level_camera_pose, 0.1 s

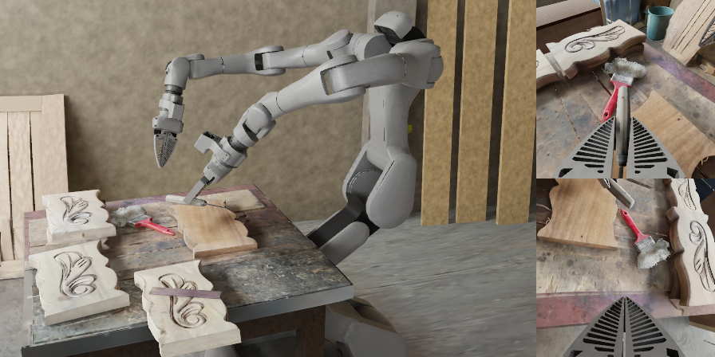R -360 697 2049, -16 89 -42, -89 -31 -32, 0. L -233 717 1793, -61 77 20, 32 1 95, 22. Camera 821, 0 34 94, 100 0 0
R410674762484589458411469468000 L442679698439577520532501595022

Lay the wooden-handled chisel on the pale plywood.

L443680706439577520532500595000
